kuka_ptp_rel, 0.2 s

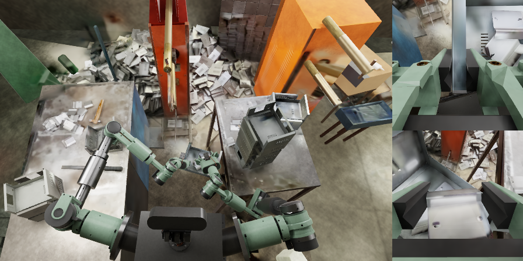R joints -75 100 45 -119 155 -97 -150, 445 -98 103, 68 14 -72, 34 -93 15, 59. L joints -1 87 17 -109 -53 75 -118, 411 27 85, 44 -12 -89, -26 -97 0, 12. Camera -104 -48 1385, 49 1 -87, 3 -100 1

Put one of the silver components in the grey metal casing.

R: PTP_REL {A1 -0.26, A2 0.16, A3 -0.36, A4 0.33, A5 -0.46, A6 0.30, A7 0.33}
R: GRIP(54.7)
L: GRIP(0.0)
